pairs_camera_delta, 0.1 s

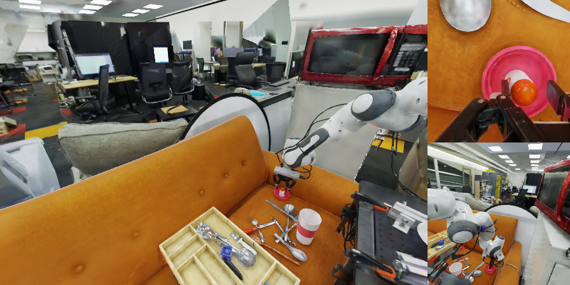R 434 299 1093, -8 94 33, -85 -24 46, 47. Camera 903, -3 -87 -49

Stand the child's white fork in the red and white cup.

position x=-16 y=-32 z=-46 rotation rx=-0.1 ry=-3.4 rz=-2.9 grip=-26
